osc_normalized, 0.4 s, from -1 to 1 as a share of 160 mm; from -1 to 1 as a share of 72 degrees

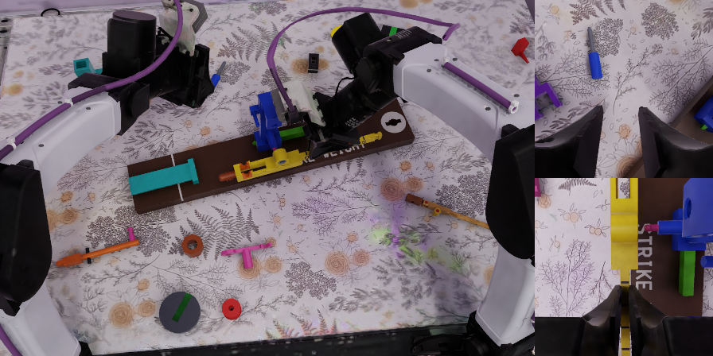R 331 -77 92, -13 67 -73, 98 19 -1, 8. L 471 103 109, 63 -52 -58, -57 -82 11, 32. Camera -47 19 813, 42 -2 -91, -7 -100 -1

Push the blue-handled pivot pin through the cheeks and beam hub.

[0.004, 0.000, -0.003, 0.001, 0.001, -0.002, 1.00, 0.131, -0.003, -0.136, 0.108, 0.073, 0.068, 0.22]
